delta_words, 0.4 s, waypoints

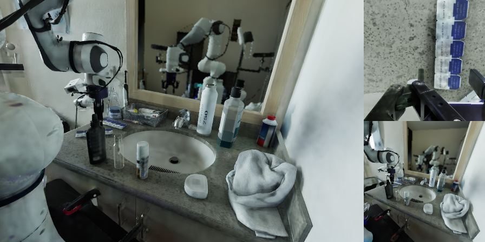R -323 327 707, -2 100 0, -36 -1 93, 63. Camera 389, 4 38 93, 100 -10 0

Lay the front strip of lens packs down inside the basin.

R right 1 down 12 away 10 tipright 1 open 1
